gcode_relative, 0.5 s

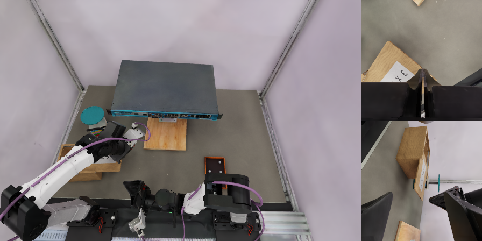R 87 145 129, 14 98 -16, 17 14 98, 88. L 235 191 144, 40 -23 -89, -70 -71 -13, 2. Camera -140 -46 964, 57 -1 -82, 2 -100 3

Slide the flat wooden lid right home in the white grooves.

T1 G91 G1 X56.4 Y-96.1 Z5.2 A-11.9 B16.5 C-19.7 S88.0
T2 G91 G1 X5.8 Y-0.8 Z-43.1 A3.0 B2.2 C-1.6 S1.1
